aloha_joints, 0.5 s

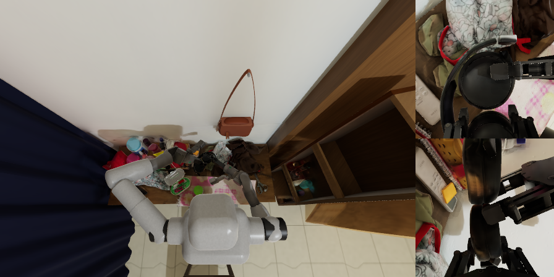R joints -10 14 -21 -110 -79 -25 25, 404 17 165, 61 71 -35, 23 26 94, 31. L joints -101 46 124 -107 -122 36 8, 375 67 168, 8 -49 -87, -61 -71 34, 52. Camera 79 17 1323, 37 1 -93, -2 -100 -2
[-1.768, 0.795, 2.170, -1.862, -2.133, 0.621, 0.141, 0.72, -0.177, 0.236, -0.362, -1.918, -1.380, -0.430, 0.439, 0.43]

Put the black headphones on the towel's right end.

[-1.812, 0.837, 2.168, -1.892, -2.145, 0.660, 0.144, 0.77, -0.177, 0.236, -0.362, -1.918, -1.380, -0.430, 0.436, 0.00]
